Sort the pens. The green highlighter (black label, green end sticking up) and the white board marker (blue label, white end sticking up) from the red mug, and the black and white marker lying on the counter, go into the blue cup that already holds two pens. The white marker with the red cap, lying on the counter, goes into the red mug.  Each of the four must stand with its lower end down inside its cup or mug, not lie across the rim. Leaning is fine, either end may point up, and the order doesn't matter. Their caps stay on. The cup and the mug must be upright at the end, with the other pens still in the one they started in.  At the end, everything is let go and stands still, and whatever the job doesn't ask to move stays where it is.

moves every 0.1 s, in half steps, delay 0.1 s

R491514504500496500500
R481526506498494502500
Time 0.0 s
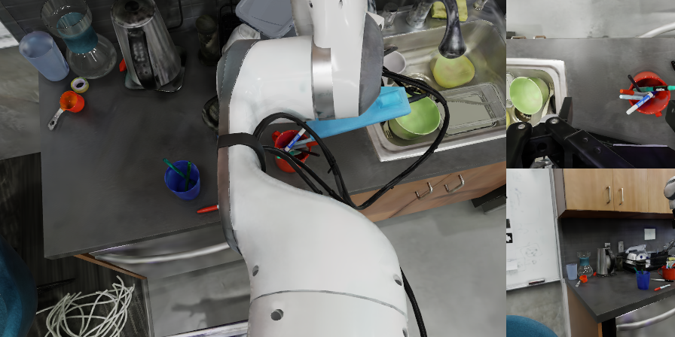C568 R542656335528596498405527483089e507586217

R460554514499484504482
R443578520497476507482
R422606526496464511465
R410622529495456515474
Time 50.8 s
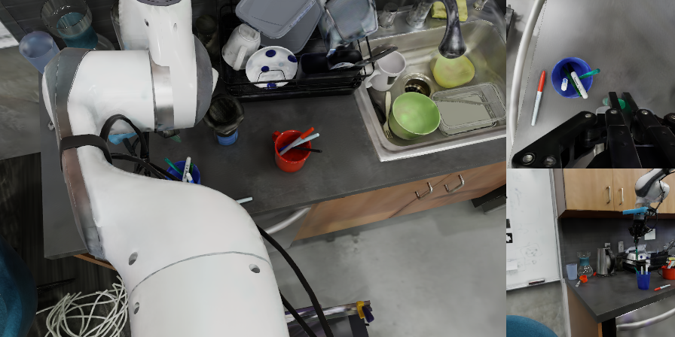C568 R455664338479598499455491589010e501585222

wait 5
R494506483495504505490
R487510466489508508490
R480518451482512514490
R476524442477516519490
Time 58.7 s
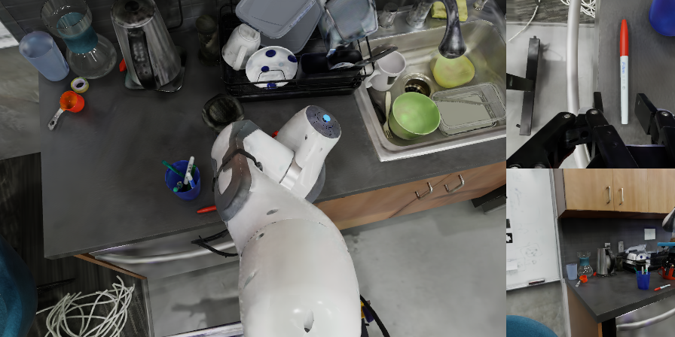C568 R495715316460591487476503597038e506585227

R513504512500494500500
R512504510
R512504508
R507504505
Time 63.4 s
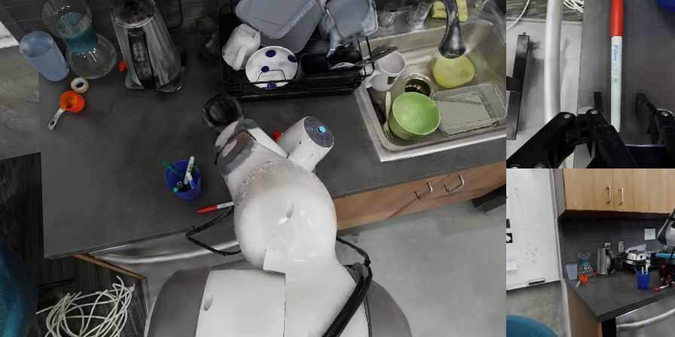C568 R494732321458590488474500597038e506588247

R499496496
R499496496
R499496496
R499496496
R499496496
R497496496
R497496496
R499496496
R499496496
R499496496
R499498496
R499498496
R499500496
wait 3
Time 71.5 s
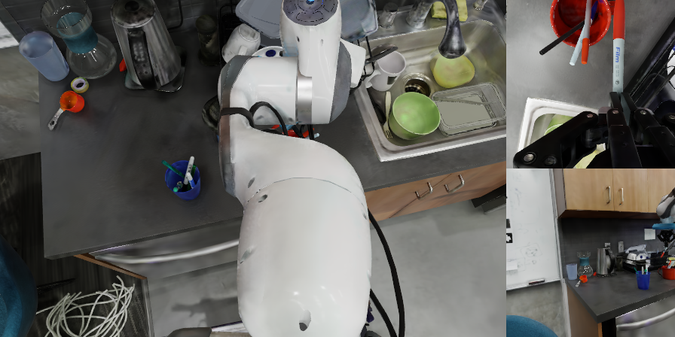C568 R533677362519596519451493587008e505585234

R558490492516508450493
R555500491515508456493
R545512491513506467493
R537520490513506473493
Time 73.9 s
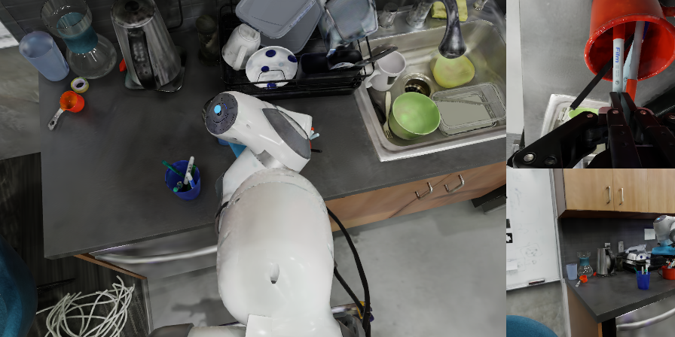C568 R533703351551582525454502589008e502586236

R501506516
R501506516
R501506514
R500504512
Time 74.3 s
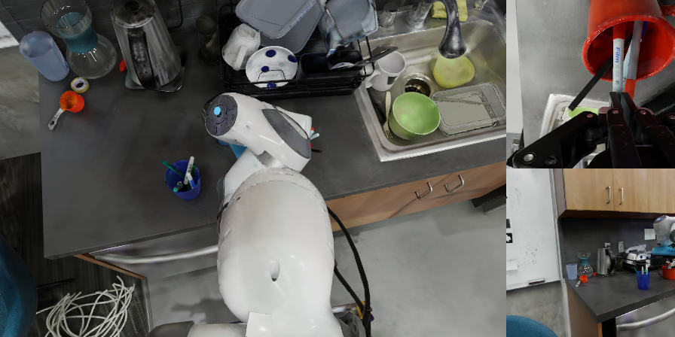C568 R533704351551582526454501589008e503586236

R500500512
R502496510
R502496508
R501498504
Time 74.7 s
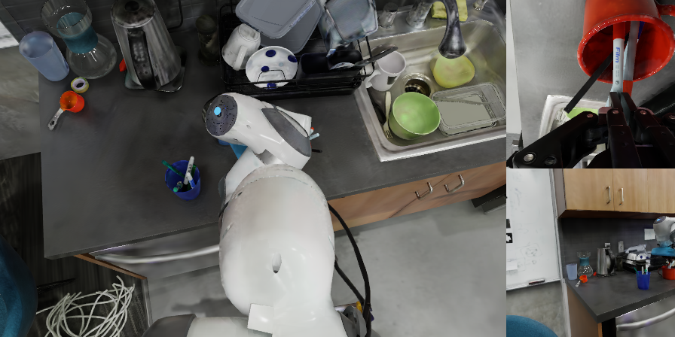C568 R533704352551582527454500589008e503586238

hold
hold
hold
hold
R502498498500500500520
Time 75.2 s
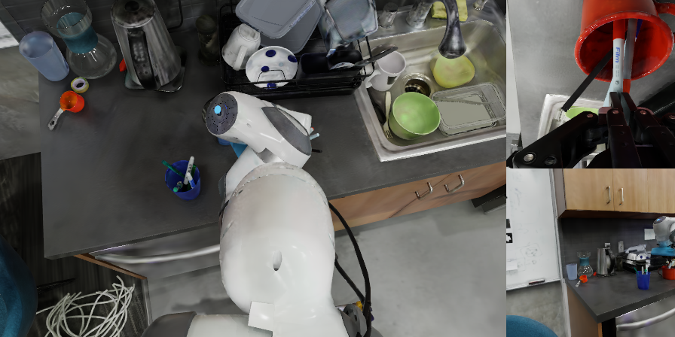C568 R533704353551582527454500589008e503586238

R502498498500500500520
R502498498500500500518
R502498498500500500509
hold
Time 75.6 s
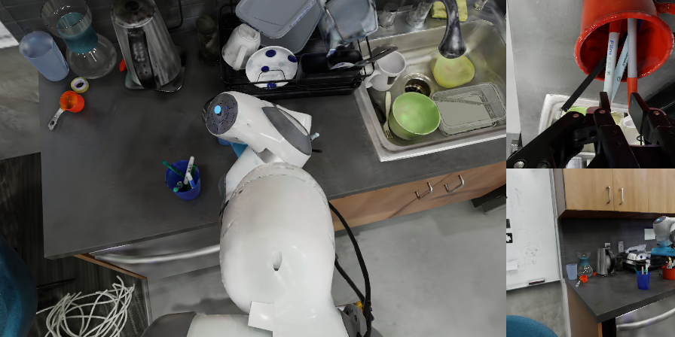C568 R533704353551582527454500589027e503586238

hold
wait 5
R493486493
R483472489
R470450482497500505500
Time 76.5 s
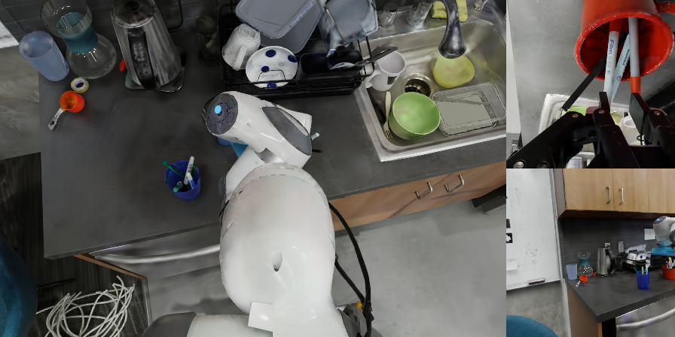C568 R533704353551582527454499589028e503586237

R455432472492500510500
R452410465484500520500
R454394465480498531500
R463400471482496530500
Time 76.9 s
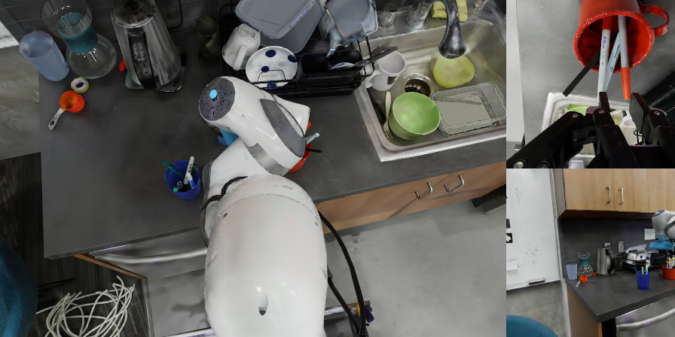C568 R528695351546586524456499590028e501585230

R473412477483496528500
R482450483488496519500
R485480489490496512500
R488500492491496508500
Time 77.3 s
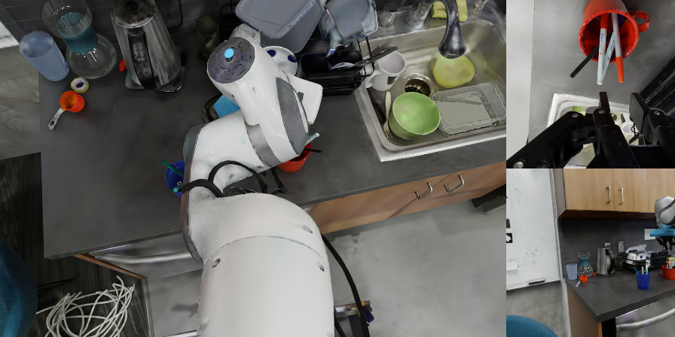C568 R525681349536591519456498590028e501585222

R488506492493496506500
R489506494493496506500
R489506494493496506500
R491504496495498503500
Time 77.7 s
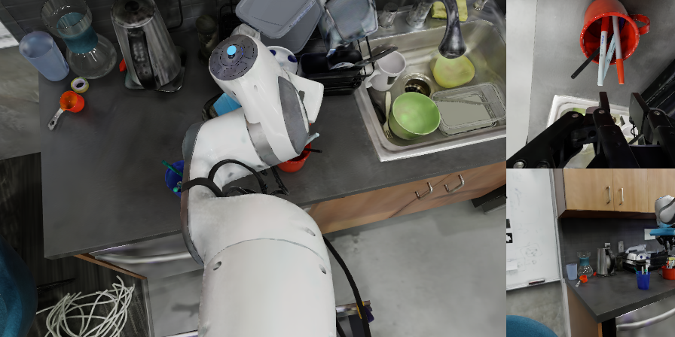C568 R525681348535592518455499589028e502585221

R494502499
hold
hold
hold
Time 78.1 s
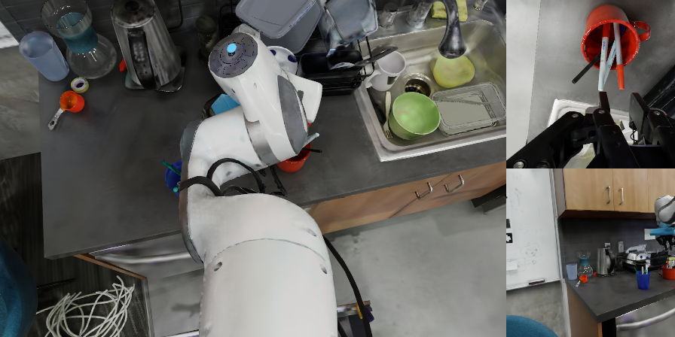C568 R523682347534593517454500589028e502585221

R503502504
hold
hold
hold
hold
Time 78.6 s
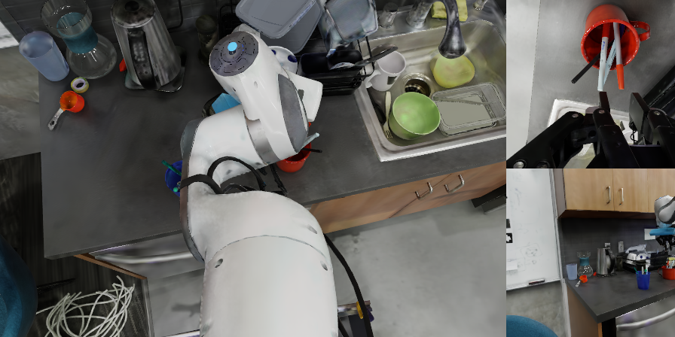C568 R524682348534593516455501589028e502585222

hold
hold
hold
hold
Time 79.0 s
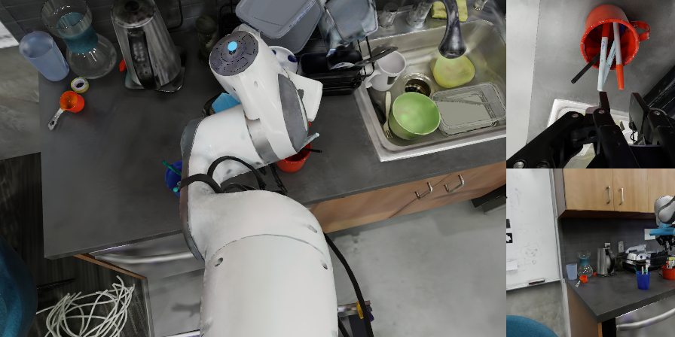C568 R524682348534593516455501589028e502585222

hold
hold
hold
hold
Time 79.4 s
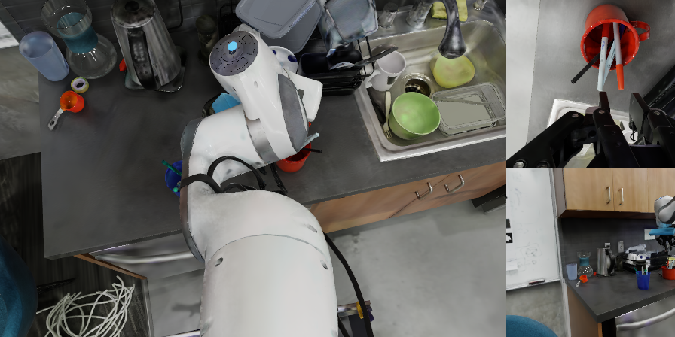C568 R524682348534593516455501589028e502585222

hold
hold
hold
hold
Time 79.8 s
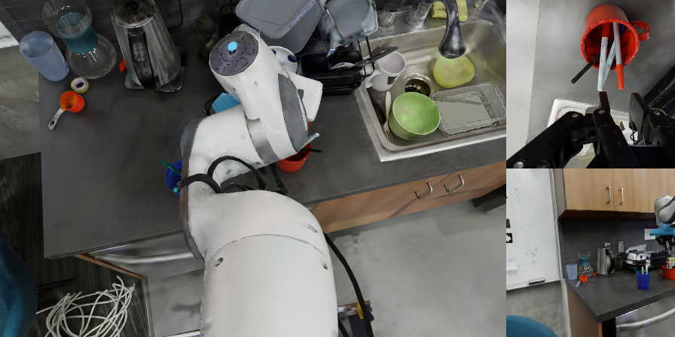C568 R524682348534593516455501589028e502585222

done
